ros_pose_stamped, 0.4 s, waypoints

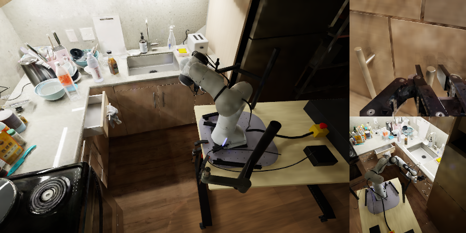R 766 -25 -90, 91 -18 -36, 38 7 92, 29. Camera -673 349 881, 70 -4 -72, -5 -100 0
pose: {position: {x: 0.7657, y: -0.0255, z: -0.0902}, orientation: {x: 0.600, y: 0.567, z: 0.326, w: 0.461}}
gripper: {position: 0.0293}

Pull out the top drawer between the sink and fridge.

pose: {position: {x: 0.7656, y: -0.0256, z: -0.0909}, orientation: {x: 0.598, y: 0.564, z: 0.326, w: 0.466}}
gripper: {position: 0.0000}
